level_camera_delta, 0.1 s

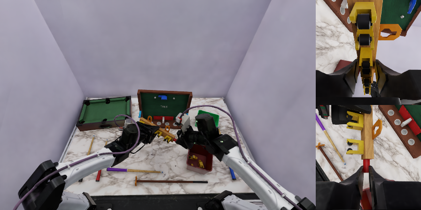R 105 636 359, -67 58 46, 56 1 83, 14. L -6 646 424, 49 36 80, 20 -93 30, 32. Camera 840, 1 73 68, 100 -1 0

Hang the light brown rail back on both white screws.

R500500500500500500498 L500500500500500500468
